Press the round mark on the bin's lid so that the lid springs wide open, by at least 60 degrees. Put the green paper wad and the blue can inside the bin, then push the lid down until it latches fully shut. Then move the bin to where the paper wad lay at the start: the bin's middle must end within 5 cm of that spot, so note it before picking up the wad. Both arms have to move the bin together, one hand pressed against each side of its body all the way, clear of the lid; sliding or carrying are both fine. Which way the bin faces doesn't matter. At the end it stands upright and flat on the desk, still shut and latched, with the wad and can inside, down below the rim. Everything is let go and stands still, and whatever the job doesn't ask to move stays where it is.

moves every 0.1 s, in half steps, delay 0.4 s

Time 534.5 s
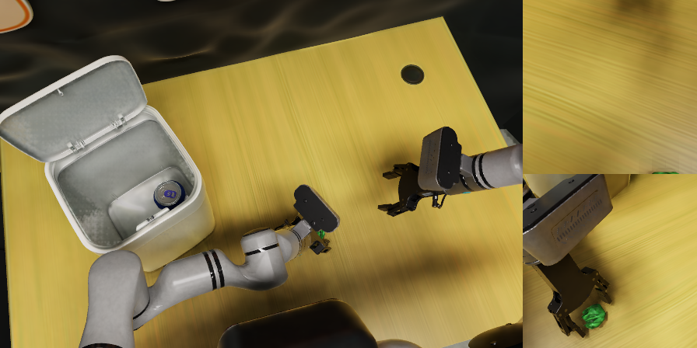C570 R560705318452587511523500597063e610659264 L531743306537588530562500422064e452657264

L500500502500500500484
L500500502500500500484
L492456498
L485412494
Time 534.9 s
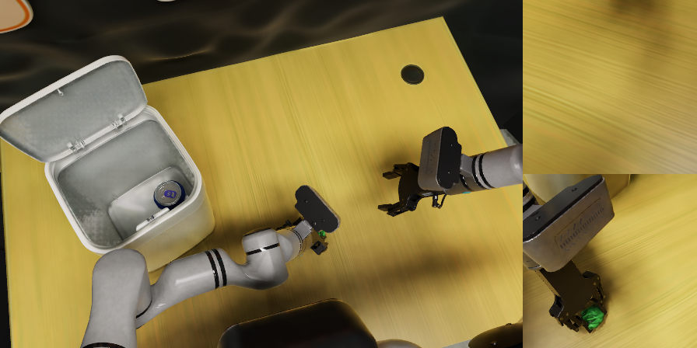C570 R560705318452587511523500597063e610659264 L532744306537588529562500422033e453657265

L467396508499500504490
L451404514498500510490
L447404520497502512490
L447406520495502511490
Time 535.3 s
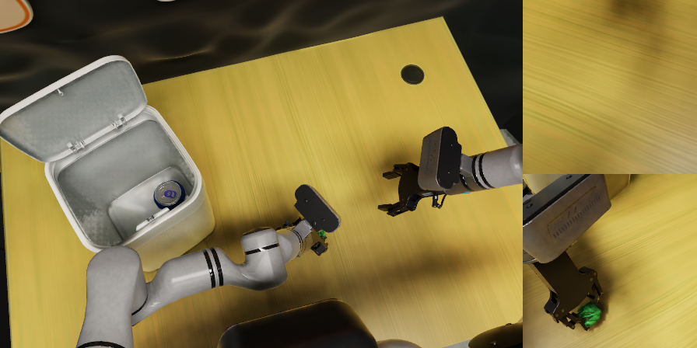C570 R560705318452587511523500597063e610659264 L531738304538588529562499422033e451654266

L447406521495500511490
L447406520495502511490
L447404520495502511490
L447404521497500514490e496442507
